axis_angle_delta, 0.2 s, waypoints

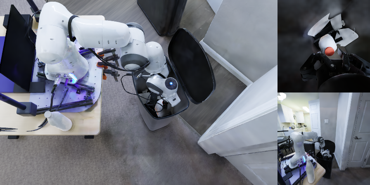R 509 -82 -364, -1 -2 -100, 15 99 -3, 65. Camera 336 -501 1206, 0 30 -96, 100 -1 0

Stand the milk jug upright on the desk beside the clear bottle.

position: 0.3 -0.5 -1.3; rotation: -0.96 -0.12 0.26 0.8; gripper: 6.5
